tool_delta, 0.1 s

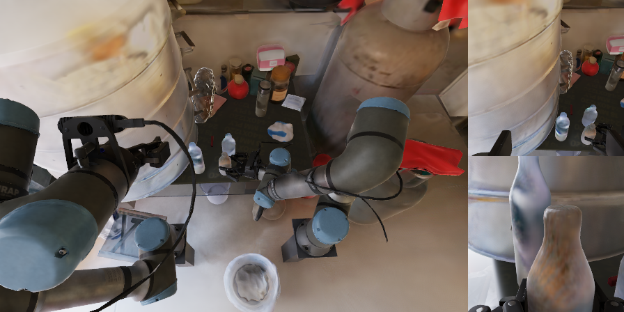R -42 994 517, -91 21 35, 36 0 93, 56. L -197 429 269, -7 62 78, 100 1 8, 88. Camera 1600, 0 87 48, 100 0 0

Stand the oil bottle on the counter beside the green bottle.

R496500501500500500460 L500500500
